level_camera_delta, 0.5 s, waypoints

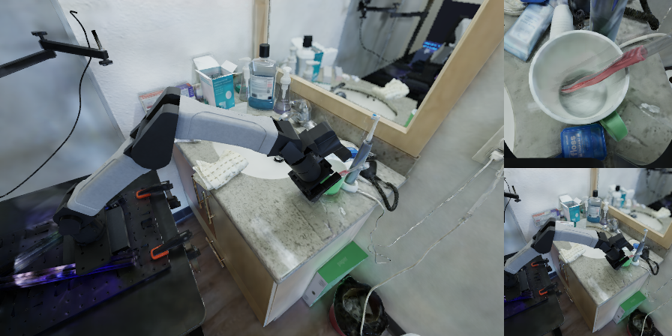R 172 498 406, 53 80 26, 43 1 -90, 60. Camera 518, 1 70 71, 100 -1 0

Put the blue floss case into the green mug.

R506506507500498498501
